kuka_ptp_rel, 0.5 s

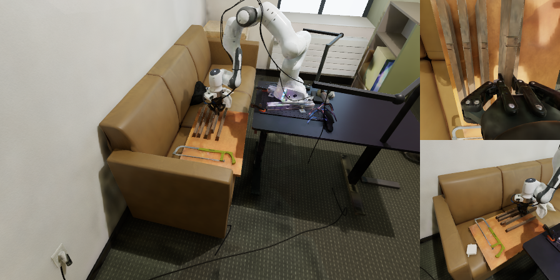R joints -21 58 16 -120 -71 164 -34, 446 35 155, -6 -4 -100, -100 -1 6, 22. Camera 151 1418 1197, 18 -71 -68, -97 -25 0

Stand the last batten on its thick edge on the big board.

PTP_REL {A1 1.49, A2 5.22, A3 -1.54, A4 4.80, A5 -1.82, A6 0.81, A7 1.26}
GRIP(0.3)
